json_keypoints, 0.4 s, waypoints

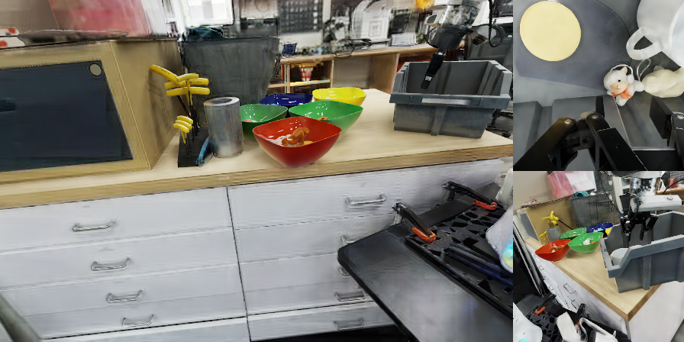R 457 -274 122, 9 24 -97, -53 83 16, 48. Camera -96 574 309, 82 -33 -48, -41 -91 -8
{"arm": {"points": [445.5, -303.3, 237.5, 474.9, -302.6, 116.2, 438.3, -245.8, 127.0]}}

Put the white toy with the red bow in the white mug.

{"arm": {"points": [441.0, -289.8, 233.2, 474.4, -287.8, 113.0, 436.3, -232.0, 122.7]}}
